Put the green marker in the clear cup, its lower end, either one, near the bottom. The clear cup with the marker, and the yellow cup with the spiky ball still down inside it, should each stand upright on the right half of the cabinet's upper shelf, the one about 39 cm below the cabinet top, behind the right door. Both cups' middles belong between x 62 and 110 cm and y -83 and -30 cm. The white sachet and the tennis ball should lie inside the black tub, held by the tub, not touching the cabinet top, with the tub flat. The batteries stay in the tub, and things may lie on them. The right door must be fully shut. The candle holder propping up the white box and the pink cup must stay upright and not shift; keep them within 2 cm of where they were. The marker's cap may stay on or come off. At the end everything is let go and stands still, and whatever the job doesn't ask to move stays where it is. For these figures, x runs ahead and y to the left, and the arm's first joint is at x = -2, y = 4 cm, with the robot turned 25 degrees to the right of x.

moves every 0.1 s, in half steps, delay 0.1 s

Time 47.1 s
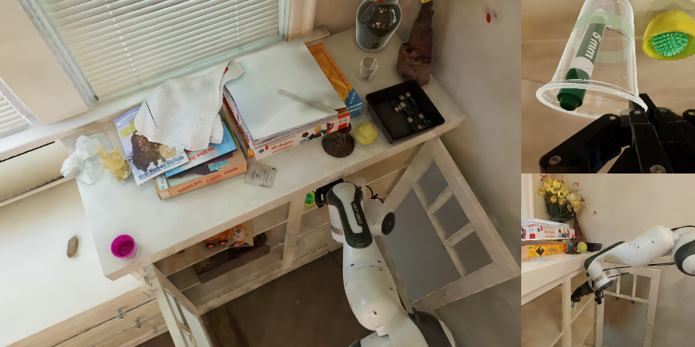C563 R549817399453562563430517430007e573723258

R497496503500500500519
R499496502500500500510
hold
hold
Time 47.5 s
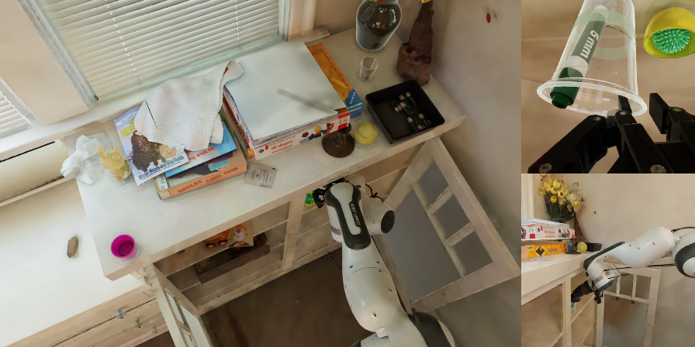C563 R549816399453562563430517430026e573723258

hold
hold
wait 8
R502488491503500503500
R507474485507500504500
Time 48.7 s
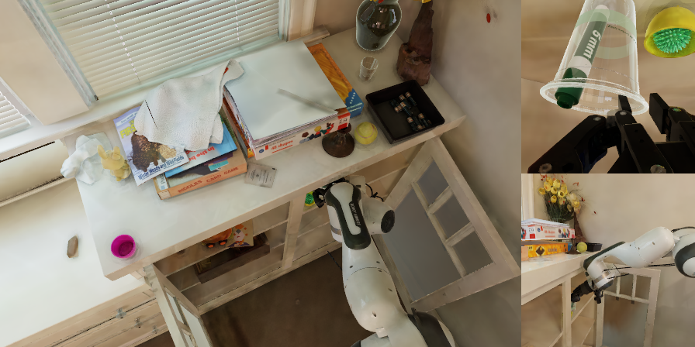C563 R549816399453562563430517430026e573721258

R519458456510500506500
R526440428512500507500
R532430384508498509500
R536426342504496508500
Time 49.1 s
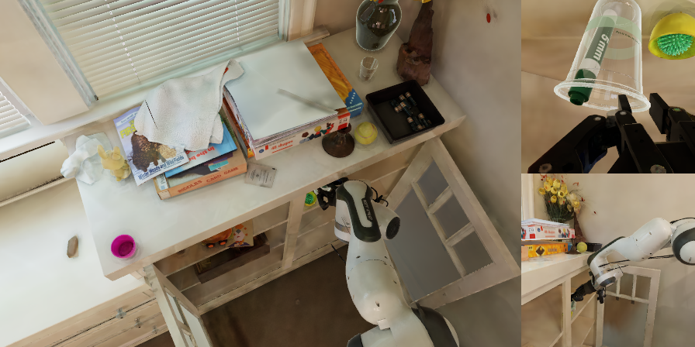C563 R552810397452556567430522432026e571708260

R527428309492494506500
R525452271479490503500
R502456251471484504500
R478444246468480504500
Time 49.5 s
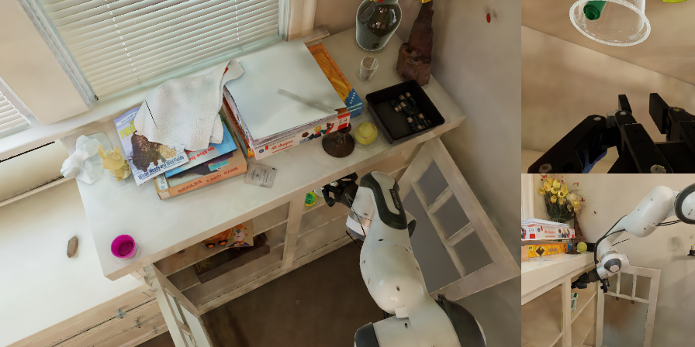C563 R553789389447551568433524430026e570681258

R458426258468474504500
R440398285472470508500
R423354336481466513514
R414320381487466515514
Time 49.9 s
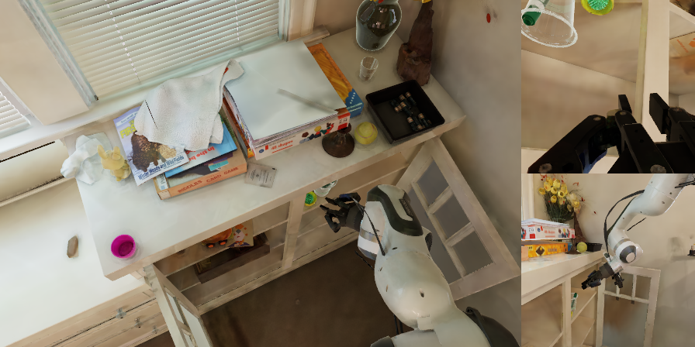C563 R548780362439560552443512419029e570658249

R413306414490464518527
R413304432492462519518
R413316451492462519530
R416328463493462518524
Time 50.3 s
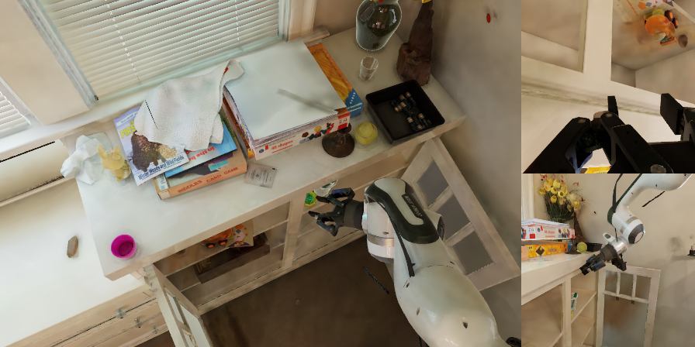C563 R535753354427558537458505409055e573643238

R414366493496468515521
R411398525497474510513
R406446565499484507500
R402482595499490504500
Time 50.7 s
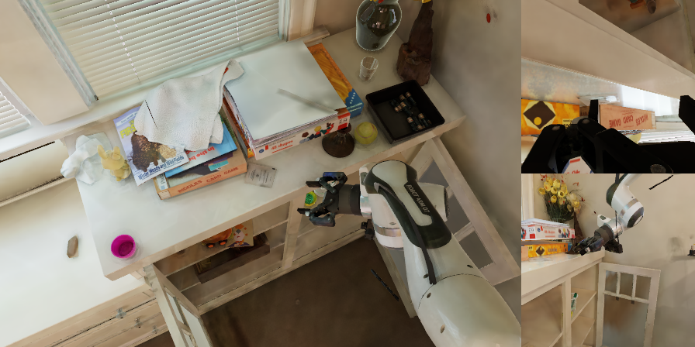C563 R524734354420554526469500405077e574639235

R409508599500492503500
R419522594499492502500
R444522570502494501500
R463512547502494501500
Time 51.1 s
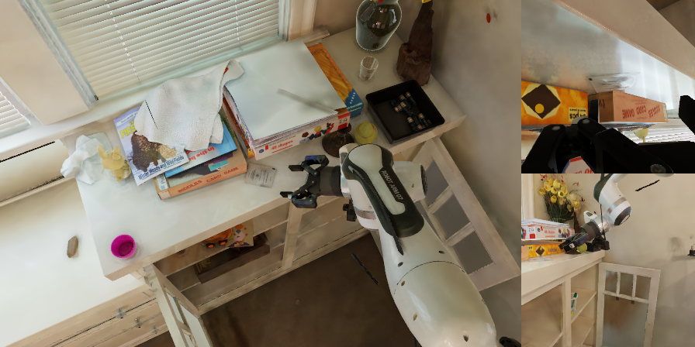C563 R514736365420554525470499404077e570646241

R477500530502494504500
R483492520502496504500
R487488515502496504500
R490488512502496504500
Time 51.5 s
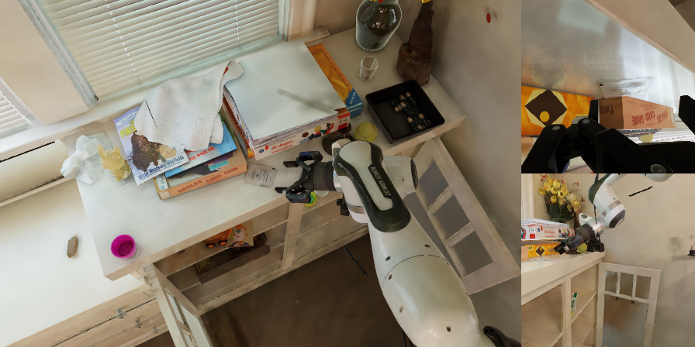C563 R512737367420554524471500404077e569650243

R491492511
R494496508
R495500503
R497502500
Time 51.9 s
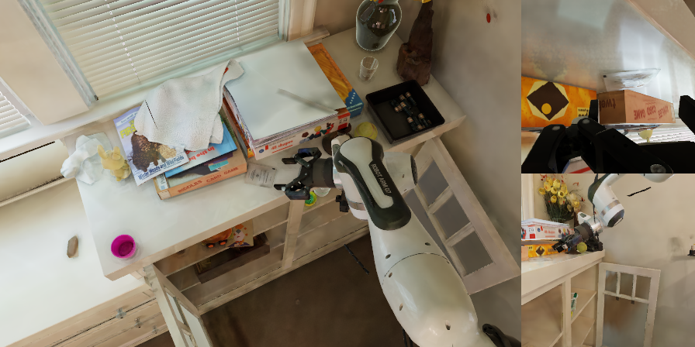C563 R512735369418553523472500404077e569651244

hold
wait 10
R486504501
R473510504500498500500
R451520511
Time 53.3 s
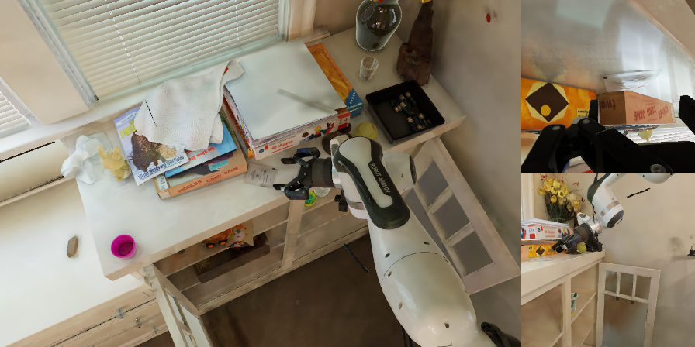C563 R510736368418552523473500404077e568652245

R435532518501496498500
R435538524
R443544528
R457540526
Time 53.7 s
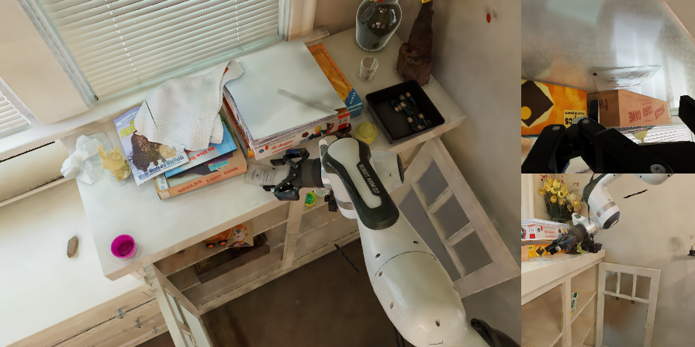C563 R502738368417552520476499403077e567655246

R468532525
R481524523
R488518521
R492520519
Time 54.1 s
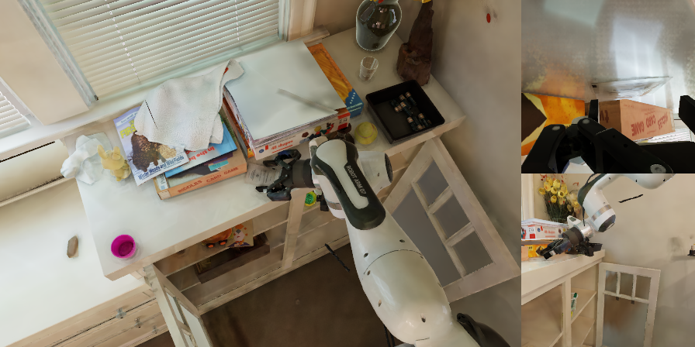C563 R499741369417552520476499403077e565658248

R493522518
R493522515
R493522515
R493518515501504498460
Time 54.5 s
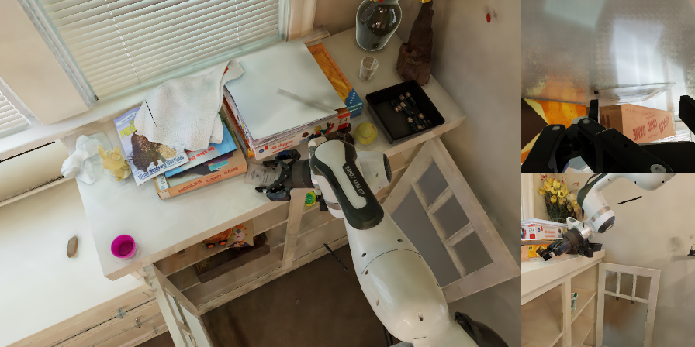C563 R499743370417553520476499403077e565659248

R493514515503504500460
R493512515503504500460
R493510515503504500460
R494512513503504500460
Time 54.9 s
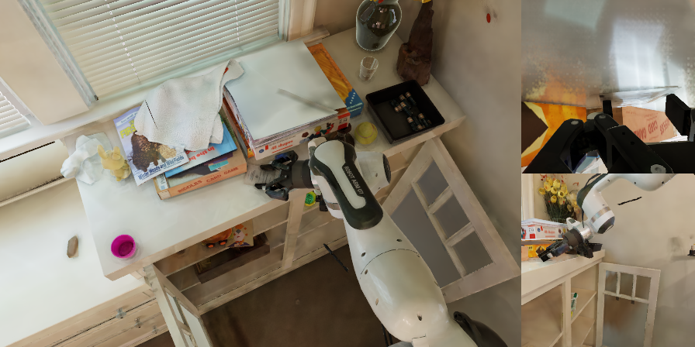C563 R499743370417553520476499403053e565659249

R494512513501504498460
R494512513501504498460
R494512510500504500460
R495512509
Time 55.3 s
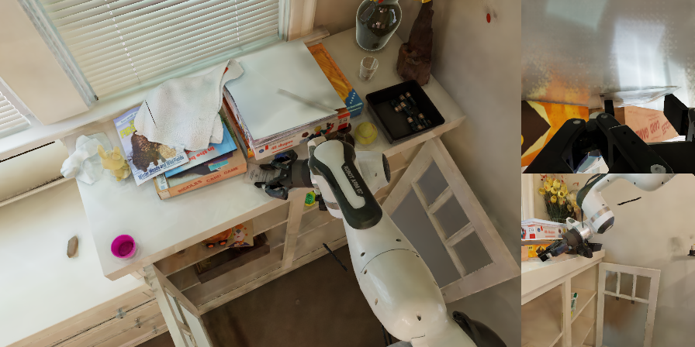C563 R499743371418553521475499403053e565660249

R495512506
R496512505
R497512503
R497512503
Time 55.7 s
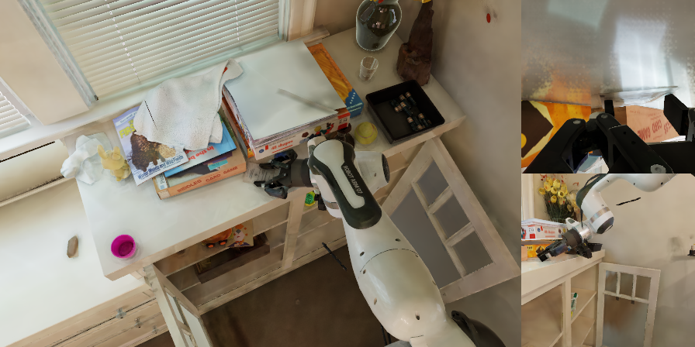C563 R499743371418552521475499403053e565659249

R499512502
R510496498
R522482495
R554458485500508497490
R586436475498514496490
R624418458495528496490
R651408436493538496490
R664410429491546495490
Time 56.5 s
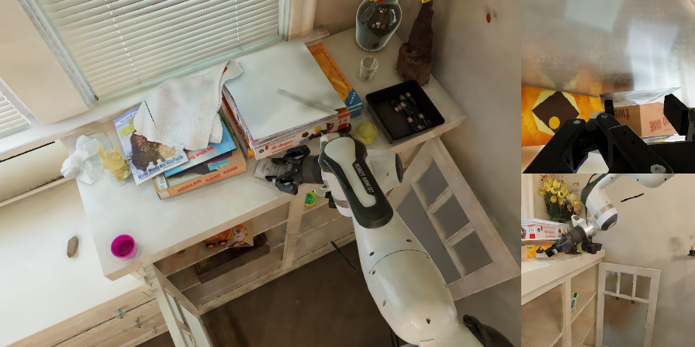C563 R512737374422555531464501407053e567653245

R665418425488550495490
R662432448485552496490
R658444471484554497490
R656456498484556497490
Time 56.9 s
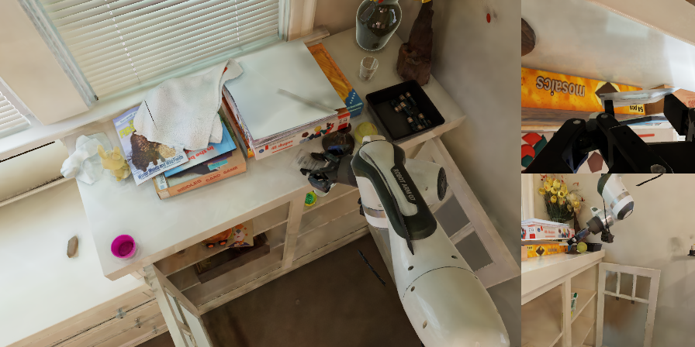C563 R537726373436559548440500420053e572641236

R658466518484556497490
R657472530484556494490
R655474539484556494490
R652472552485552493490
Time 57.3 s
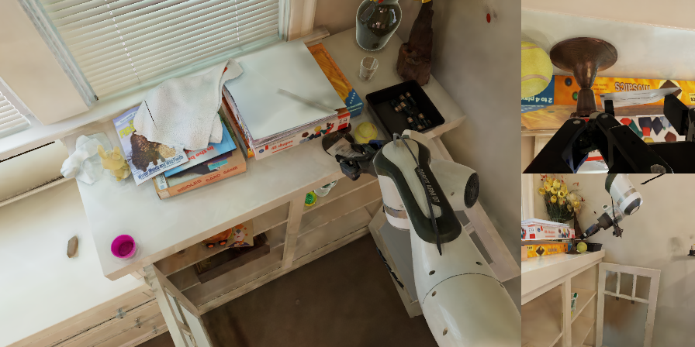C563 R561722380454564562418497442053e574638234

R649474565487550494490
R645488582490540494490
R643504597491532492490e518570572
R640518610494520492490e533594591
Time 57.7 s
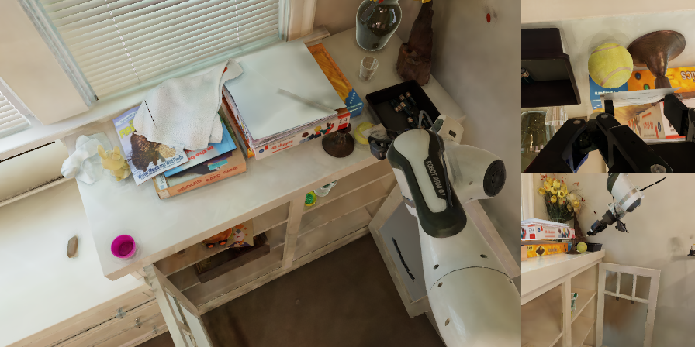C563 R582717390470567568407497462053e576643239

R641528621495512493490
R639532627495506496490
R636532630
R611542614497500497490
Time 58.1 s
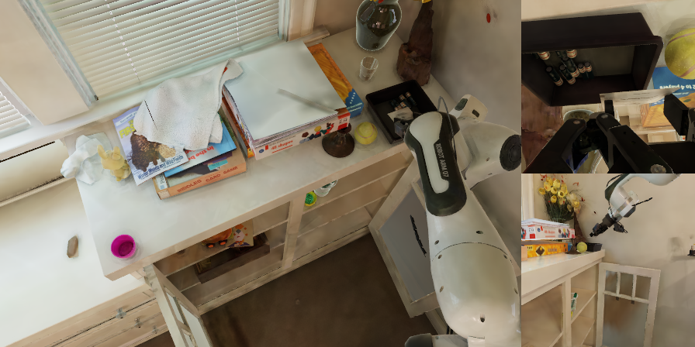C563 R602720406476569569405499469053e582658251

R584552596
R542560572
R513572550
R501564533
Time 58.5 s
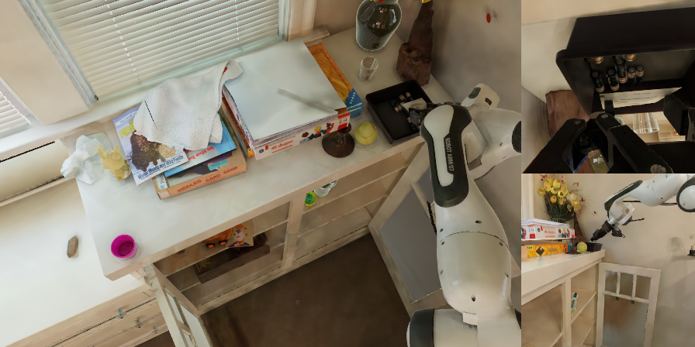C563 R612730417477569569405499469053e591676260

R500550521
R510520513
R519498508
R522488502
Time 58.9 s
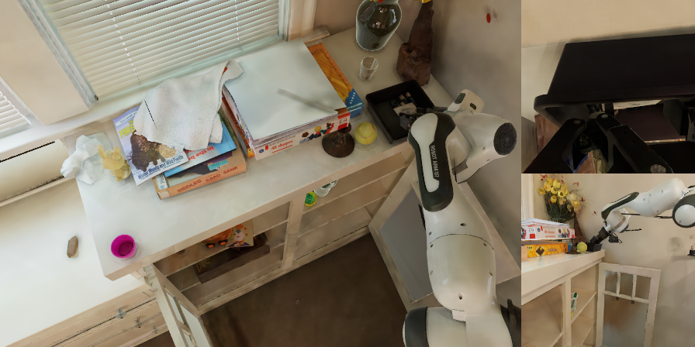C563 R609738420477569568405499468053e592685262

R521488500
R520488498500502500514
R520488498500502500509
R518490497498502499509
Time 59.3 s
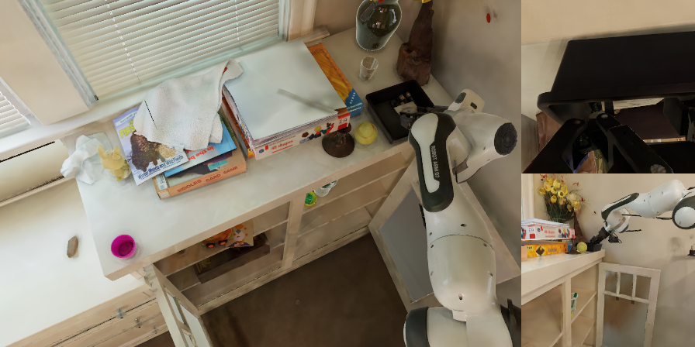C563 R610737420477569569405500468058e593686262

R513492497
R505496497
hold
R495500496
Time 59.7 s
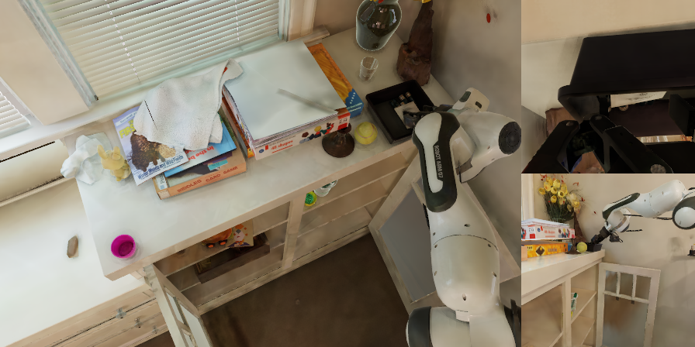C563 R612737420478569569405500469061e594686262

R497500497
R497500497
hold
hold
hold
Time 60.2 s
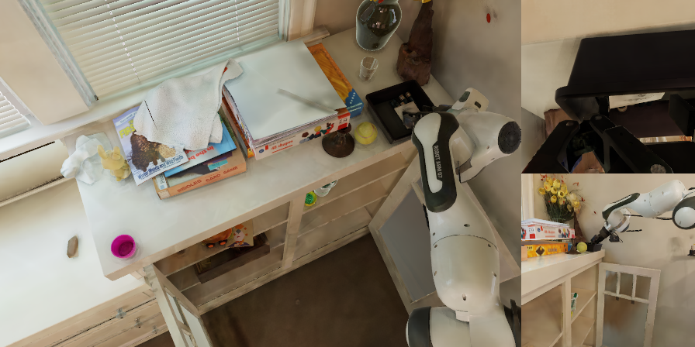C563 R612737420478569568405500469061e594686262

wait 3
R505478488
R511458478
R512432461
R511416444
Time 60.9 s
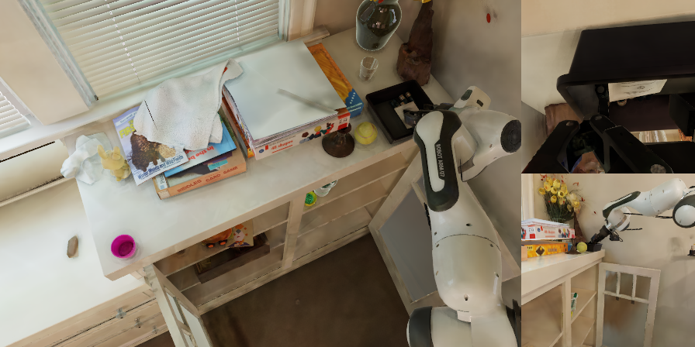C563 R613732420478569569405500470061e593681261

R469436425494496492505
R428462411489492485505
R385496401484492479509
R363516396484492476505
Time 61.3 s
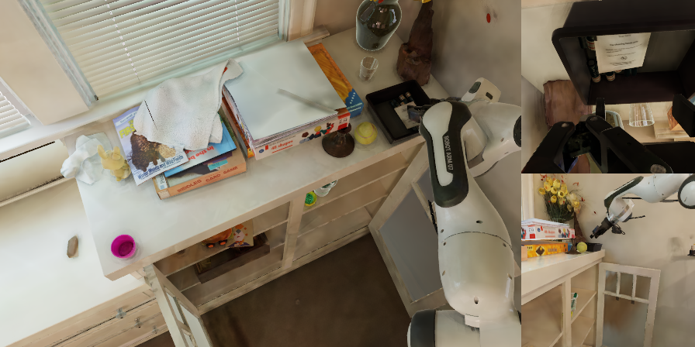C563 R605722413478572566406502466068e585668256

R362524394483494473508
R367524394485496474500
R398518407487498478505
R425514419491500482500
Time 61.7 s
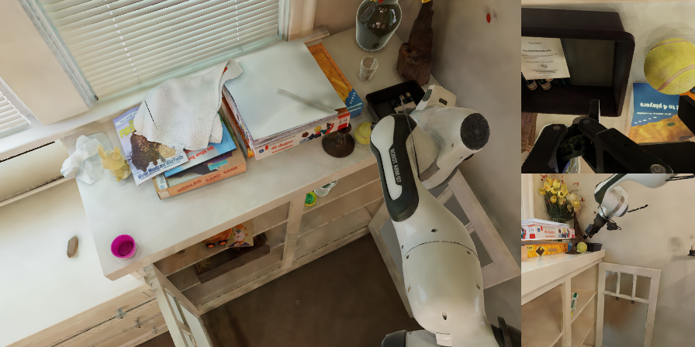C563 R581724401484579559409511461076e571657249

R469508443495502488500
R501504462498504493500
R521502475501504496500
R526498485
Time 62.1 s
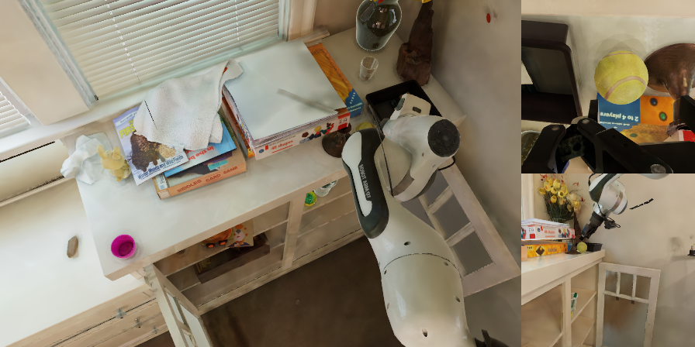C563 R574726395487581556409513460077e565653244

R522498490
R515496492
R509498492
R502498494
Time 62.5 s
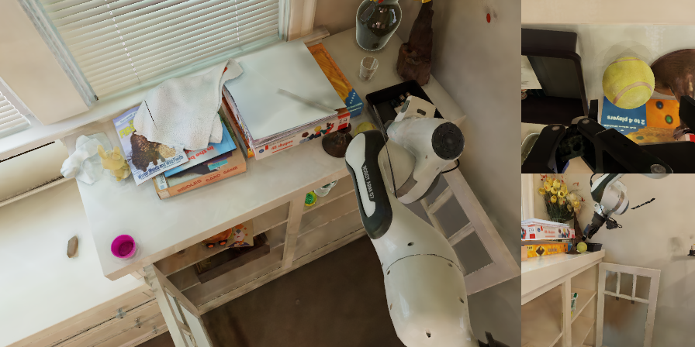C563 R577725395488581557409514462077e565652244

R500498497
R498498499
hold
hold
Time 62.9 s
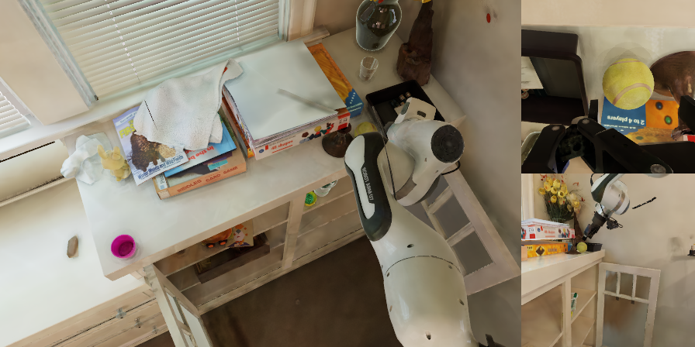C563 R577725394489581558409515461077e565651243

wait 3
R499514510
R497526519
R496548533
R494568547
R491576560
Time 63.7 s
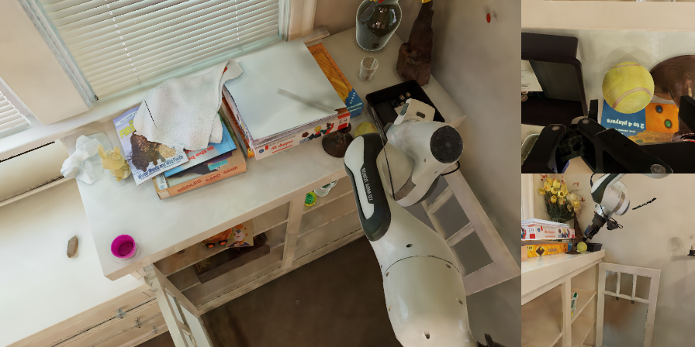C563 R577728394489582557409515461077e565653244

R492576569
R492562566
R491548560
R492530550505502504500
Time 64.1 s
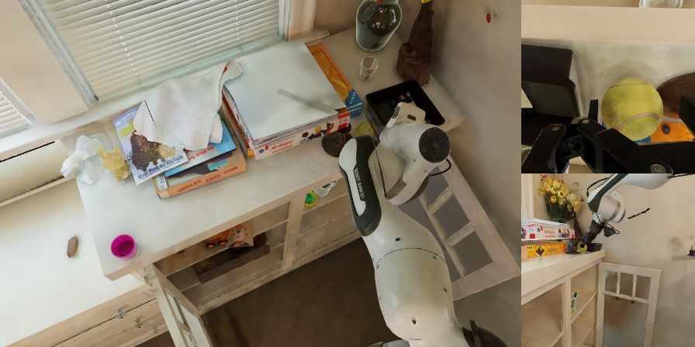C563 R576738398490582556410516460077e565659248

R492516540503504505500
R493510533503504505500
R494508529502504507500
R494510526502504507460
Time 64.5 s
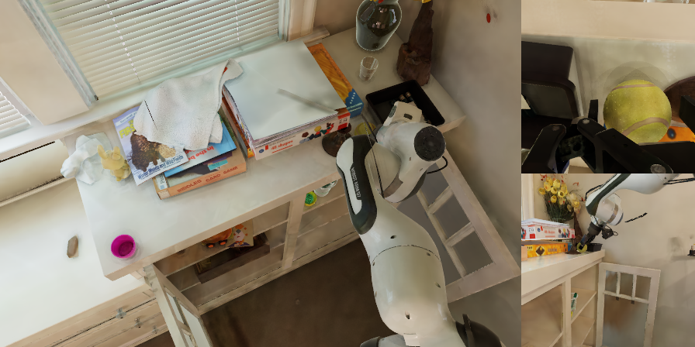C563 R576738400490582557410517460077e565663250

R494512526502504507460
R494510523500502506460
R492504519502500504460
R493502512500500503460
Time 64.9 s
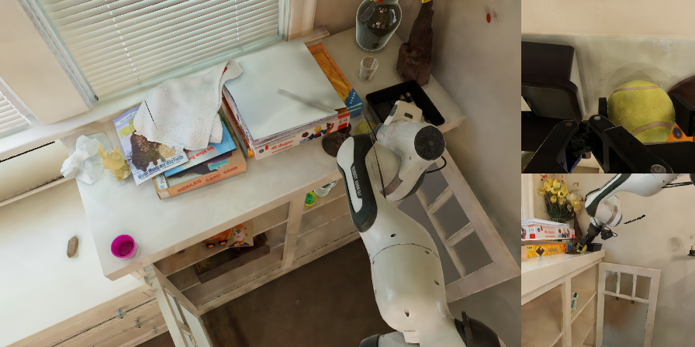C563 R576739403490581557409516461062e566665252

R494502508500500503460
R493502505499500502460
R495502503
R494504500
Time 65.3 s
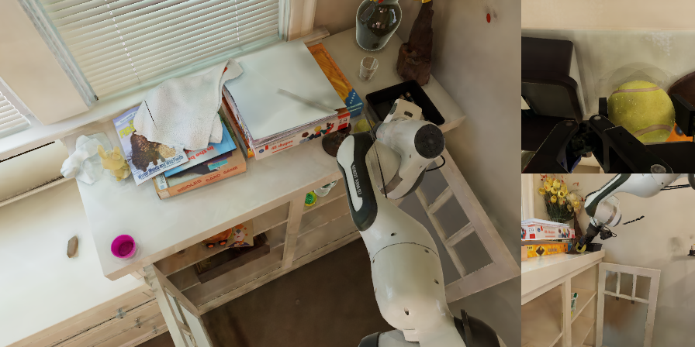C563 R576739404489581558409515462062e566666252

R496504499
R496504499
R496504499
R496480492
R497456487
R500418482
R505380475
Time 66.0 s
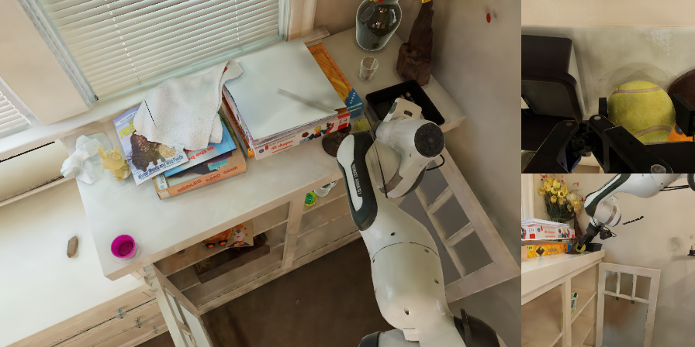C563 R576738404488581558409514462062e567665252

R533378489503498505490
R558392502505498512490
R594428524507500519490
R615458547511498525490
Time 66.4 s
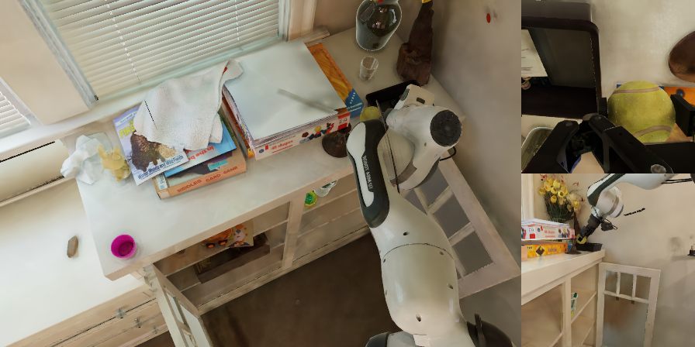C563 R581724406486579560408511463062e571663252

R615480562514496527490
R609490573516494524490
R568514565513494516490
R530532554512494507490
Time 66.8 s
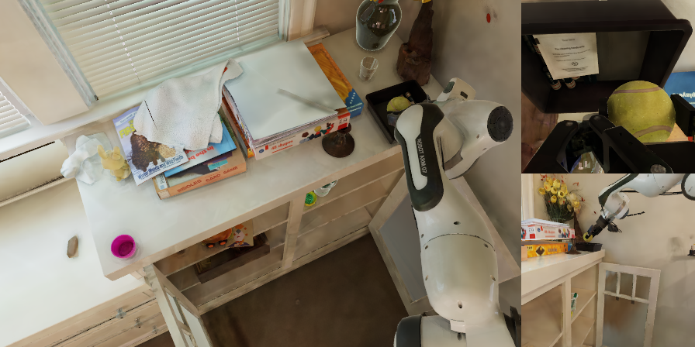C563 R600725413475573563407499464062e584669257

R495548543509494502490
R473554535507494498490
R474542528508496496490
R484526526508498496490
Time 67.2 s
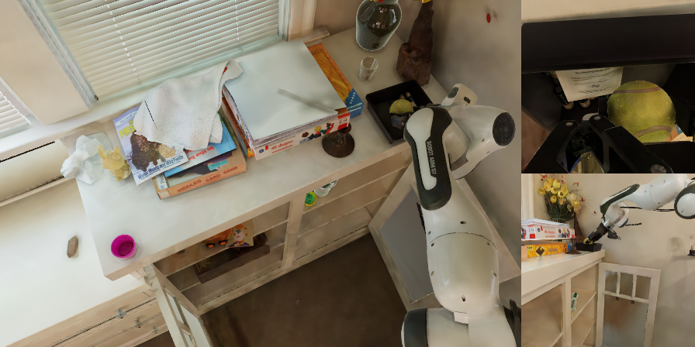C563 R600736417472573563407497463062e590680261

R493502520508498496490
R500484516508498496490
R502482510505500497490
R501482508505500497490
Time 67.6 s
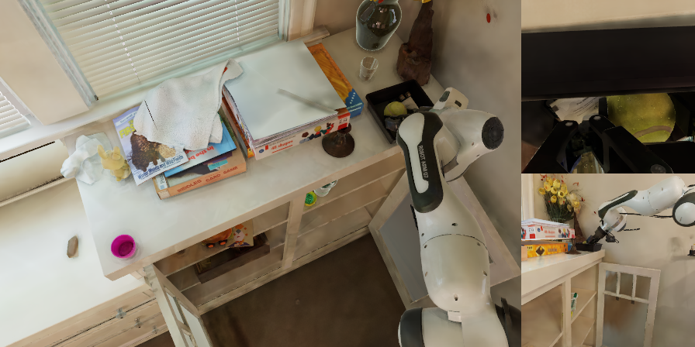C563 R599739419472572564407497462062e590685262

R499482507505500497514
R500482506505500497508
R500482506505500497508
R499486504
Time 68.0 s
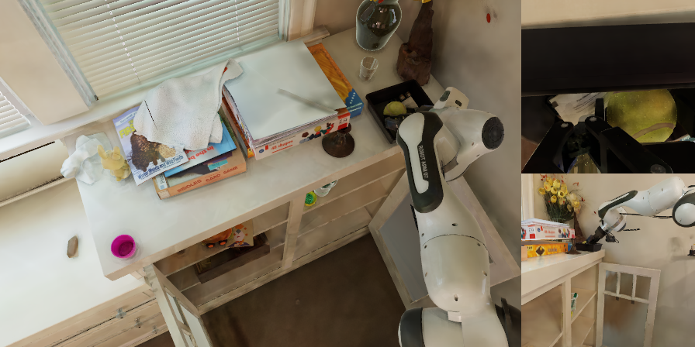C563 R599738419473571565407498463070e590685262

R499490502
R498496499
hold
hold
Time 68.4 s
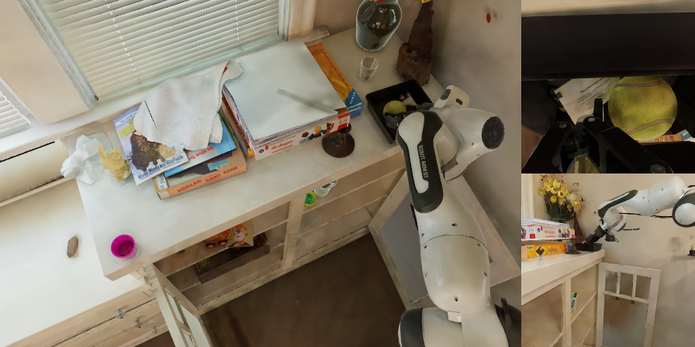C563 R599737420473570566407500462070e590685262

R498500496
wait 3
R501500496
R501500496
hold
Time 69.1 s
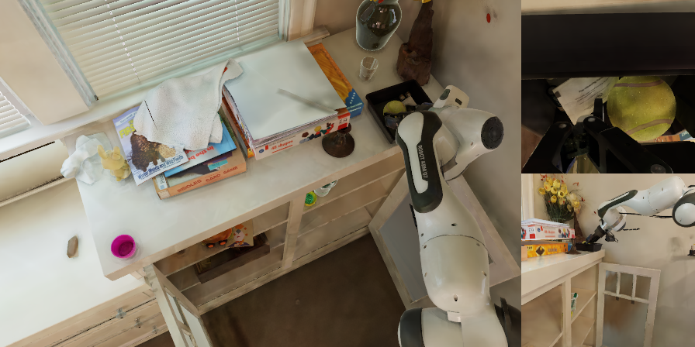C563 R599737420473570566407500462070e590685262

hold
hold
hold
hold
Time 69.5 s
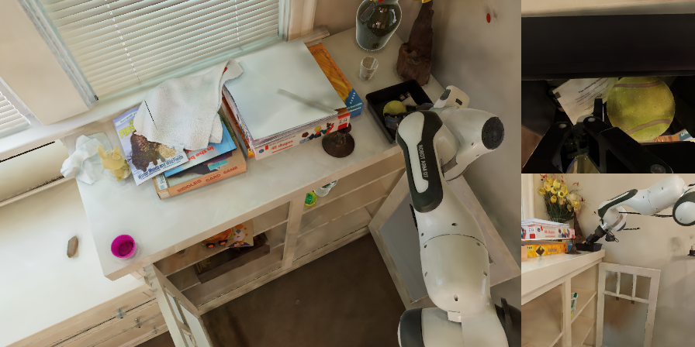C563 R599736419473571565407500462070e590684262

hold
hold
hold
R503480490
R510460479
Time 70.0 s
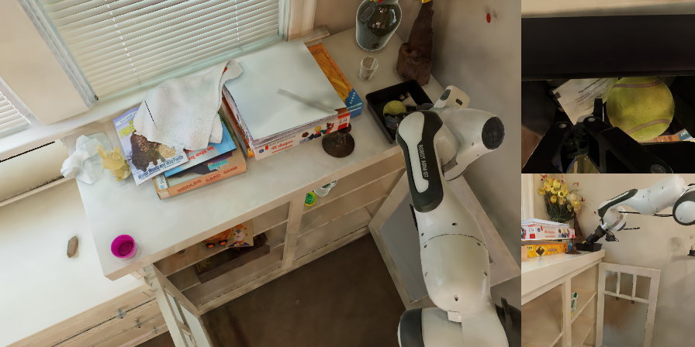C563 R599736419473571565407500462070e589682261

R518430460
R524406444
R549422416
R576448394
